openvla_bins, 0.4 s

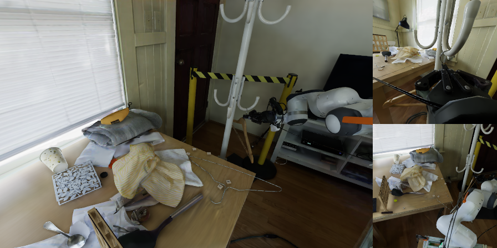R 357 -45 1091, -100 -1 -8, -6 -60 80, 4. Camera 642, 5 -85 -52

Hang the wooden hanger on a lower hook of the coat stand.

128 128 128 128 128 128 1
